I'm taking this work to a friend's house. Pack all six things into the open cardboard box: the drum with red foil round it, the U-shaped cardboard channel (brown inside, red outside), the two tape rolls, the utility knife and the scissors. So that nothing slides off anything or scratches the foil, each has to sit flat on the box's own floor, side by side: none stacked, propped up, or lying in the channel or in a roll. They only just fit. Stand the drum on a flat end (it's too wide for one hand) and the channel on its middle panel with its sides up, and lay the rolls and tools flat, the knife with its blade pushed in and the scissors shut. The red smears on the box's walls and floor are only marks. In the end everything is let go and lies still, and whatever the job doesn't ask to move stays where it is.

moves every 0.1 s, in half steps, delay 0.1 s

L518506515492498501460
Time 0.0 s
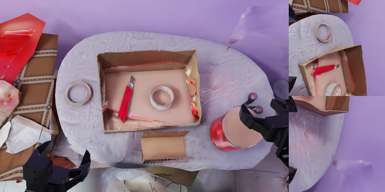C569 R602668314484556581598500519094e620624182 L467672279520558579597498476095e480607155

L538512530483496504460
L556504548481496503460e458532543
L562504551479494503460e453544560
L560502547481498503472
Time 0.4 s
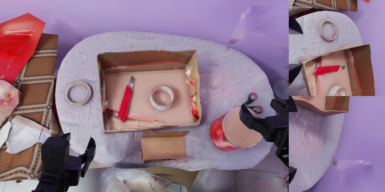C569 R602668314484556581598500519094e620624182 L475676285513571569599498483048e476614163

L562502549484498502483
L559506553482496501493
L557502552484496502500
L557500552484496502500
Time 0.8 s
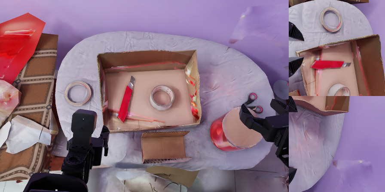C569 R602668314484556581598500519094e620624182 L486679293509581558599498487031e476625181

L559506553479494503500e529550623
L555504552482494501500
L547506551479496503500
L543514550473492504500e466504641
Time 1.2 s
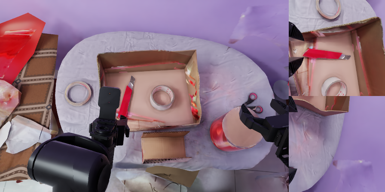C569 R602668314484556581598500519094e620624182 L497681301507588548599498490031e478633202

L551510555471492504500e496504645
L560510561467492502500e528500651
L566512564465490501500e544494649
L566512560470492500500e533484630
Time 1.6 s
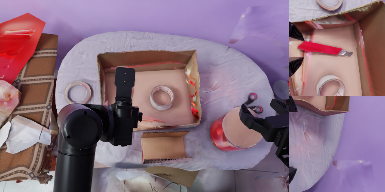C569 R602668314484556581598500519094e620624182 L506684309502595531600499497031e477632223

L562512551476496501500
L553514544477496503500
L539512538479498505500e474450597
L523506525487500504500
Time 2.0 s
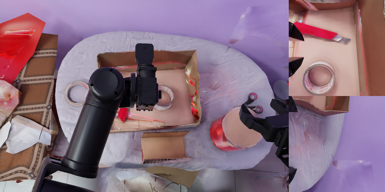C569 R602668314484556581598500519094e620624182 L518687318502599514600498501031e478626244

L517506523492498503500
L524508519490496501500
L526504520490498501500e503468549
L520502517492498501500e494466546
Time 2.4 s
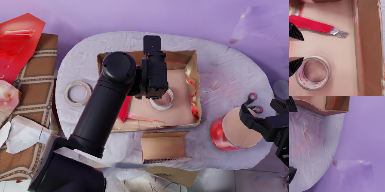C569 R602668314484556581598500519094e620624182 L523688322502600506600498503031e480621254

L506502515495500503500
L509502509496500501500
L513502510494500501500
L513502510e498474530
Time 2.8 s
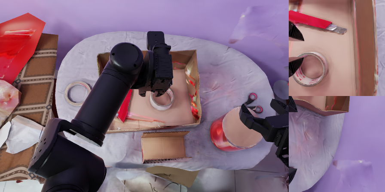C569 R602668314484556581598500519094e620624182 L525689324500600503600500504031e480617260

L513500510496498499500e490472529
L501502510
L501502506
L502500502
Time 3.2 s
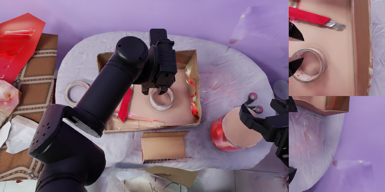C569 R602668314484556581598500519094e620624182 L526689325500600501600500505031e480613264

Le495488509
Le495488509
L498498502
hold
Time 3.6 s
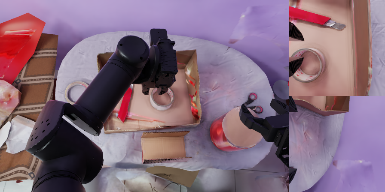C569 R602668314484556581598500519094e620624182 L526689326500600501600500505031e479612265

hold
hold
hold
hold
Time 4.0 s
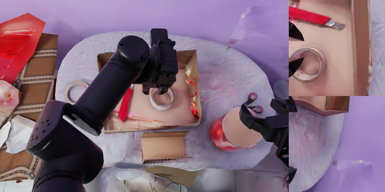C569 R602668314484556581598500519094e620624182 L527689325500600501600500505031e479612265

hold
hold
L498518502
L498536502
L498530498
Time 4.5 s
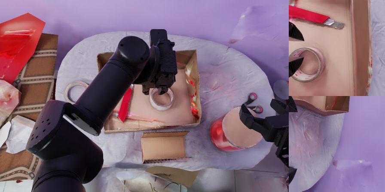C569 R602668314484556581598500519094e620624182 L526693326501600501600499505031e479612265

L503524496e502488512
L502524500e502486514
L490524501
L494520499
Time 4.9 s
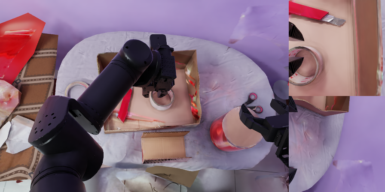C569 R602668314484556581598500519094e620624182 L527698326501600501600499505031e480611267

L500516500
L502514500
L500514500
L500514498
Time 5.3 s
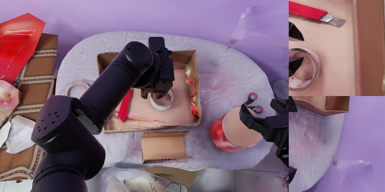C569 R602668314484556581598500519094e620624182 L527701326500600501600500505031e481610267

L500514500e507490511
L500508500e505490511
L494502501498500502469
L496502499498500502469
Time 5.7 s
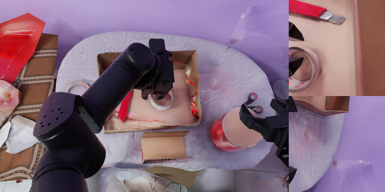C569 R602668314484556581598500519094e620624182 L527702325500600500600500505021e481610268

L502500500500500500480
L504500499500500500493
L500500498500500500493
L500502498500500500493
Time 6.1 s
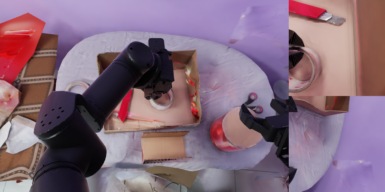C569 R602668314484556581598500519094e620624182 L527702326500600500600500505008e481609268

hold
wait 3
L491482481
L483466463
L482478457
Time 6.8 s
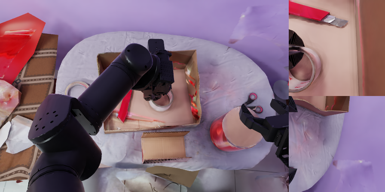C569 R602668314484556581598500519094e620624182 L524699322499600500600501505008e477611265

L489492464
L490498468
L491498477
L495498481e477494495
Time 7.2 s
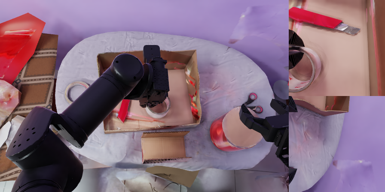C569 R602668314484556581598500519094e620624182 L522698316500600500600500505008e470613260

L494498485e478490499
L491498489
L495498489
L496500485
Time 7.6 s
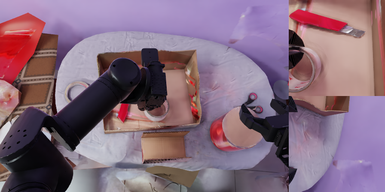C569 R602668314484556581598500519094e620624182 L521697313500600501600500505008e466613258

L494500485
L495500491e487490504
Le491488507
hold
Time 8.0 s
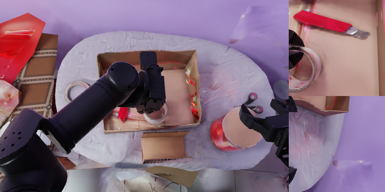C569 R602668314484556581598500519094e620624182 L520698311500600500600500505008e464612258

hold
hold
L503502492
L504506486
L502508486
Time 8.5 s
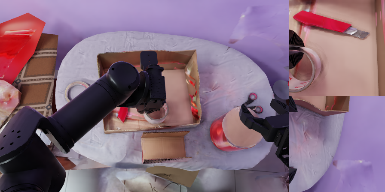C569 R602668314484556581598500519094e620624182 L521698311501600501600499505008e464612258

L499512492
L499514496
L499518494e501494508
L503516494e501492510
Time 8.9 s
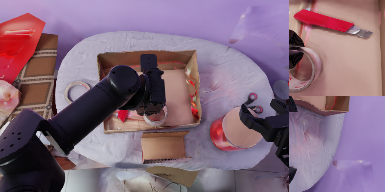C569 R602668314484556581598500519094e620624182 L521700309501600500600499505008e463612257

L496512499
L496510501
L498506500
hold
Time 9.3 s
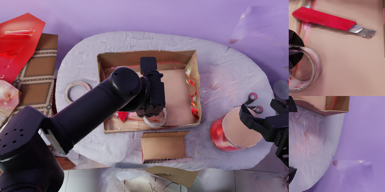C569 R602668314484556581598500519094e620625182 L521702309500600500600500505008e463612258

hold
hold
R506500503496492499468 L502500500500502500514
R513502508492482497468 L500500500500500500512
R526500516491474495472e590498549 L500482500500500500510
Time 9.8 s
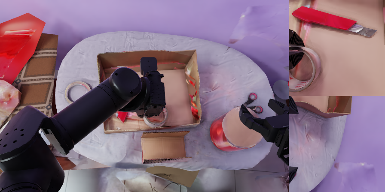C569 R603668314479559578597501525076e626624185 L521702309500600500600500505016e463611258

R528504516487470494486e605492559 L500464500
R534508517487468490500 L483456520504506501532
R526508518489468490500 L465456536510512499531
R524514513489472490500 L451474548514516500523
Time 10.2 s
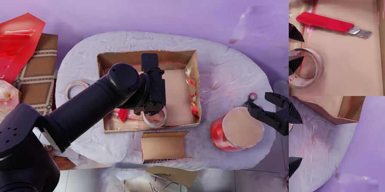C569 R607670317465567565588500548063e643622196 L518695311500600503600500500043e460609259

R519514511491474491500 L446492551514518500508
R513514508493478493500 L450500543510516499500
R513516508491478493500 L450518540512516500500
R513520508489474492500 L454536538514520500500
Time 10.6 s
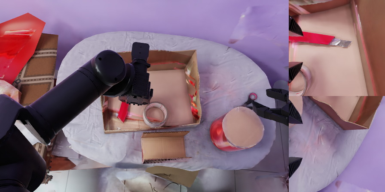C569 R610674318458573553578499563063e654617206 L509695321503599513599499486050e456604260

R513512510493480493500 L462534523510516501500
R515516508493478491500 L481514509504506501500
R513520506489470490500 L494502501
R519518509492468485500 L496500501
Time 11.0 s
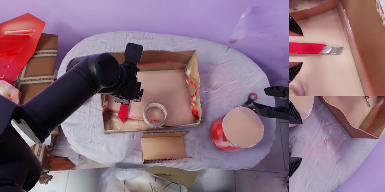C569 R613677319453579539565500576063e662612216 L505699324504598517598500479050e455603260

R515514510496468483500 L496500501
R509514505496466483500 L496500499
R509512505496466483500 L496500499
R509512505498468484500
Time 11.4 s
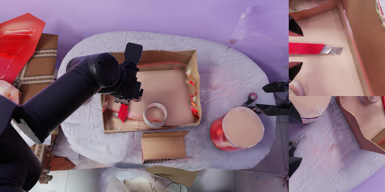C569 R615680320455586526543496590063e667606226 L504699324504598517598500479050e455603260

R511512506498468484500
R512512504496468483500
R511510506496468483500
R509512505496466483500
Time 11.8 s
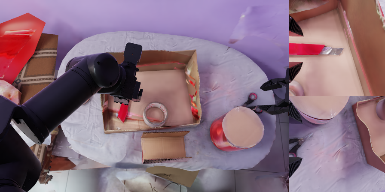C569 R617682321461591513520494598063e668603234 L504699324504598517598500479050e455603260

R511512508498466484500
R511512508498468484500
R507514505496468483500
R503516505496468483500
